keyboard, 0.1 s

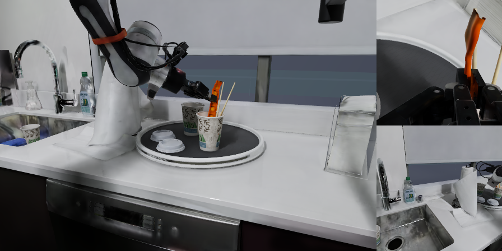R 78 136 805, 88 44 17, 30 -26 -92, 6. Camera 310, 0 27 96, 100 0 0

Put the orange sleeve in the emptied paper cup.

> d1 r17 w5 i1 x6
